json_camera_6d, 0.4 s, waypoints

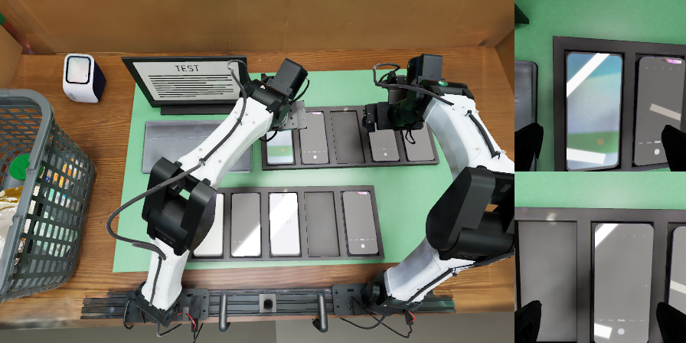R 333 -135 776, 0 0 100, 100 -5 0, 89. L 56 -132 769, 15 -4 99, 99 -8 -15, 94. Camera 791, 0 -33 -94
{"right": {"position": [0.333, -0.135, 0.776], "rotation": [-0.049, -0.999, -0.001, 0.999, -0.049, -0.002], "gripper": 0.089}, "left": {"position": [0.056, -0.132, 0.769], "rotation": [-0.086, -0.996, -0.023, 0.985, -0.082, -0.149], "gripper": 0.094}}

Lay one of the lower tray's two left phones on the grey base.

{"right": {"position": [0.347, -0.001, 0.732], "rotation": [-0.042, -0.999, -0.004, 0.999, -0.042, -0.001], "gripper": 0.089}, "left": {"position": [-0.037, -0.004, 0.734], "rotation": [-0.056, -0.998, -0.019, 0.996, -0.055, -0.064], "gripper": 0.095}}
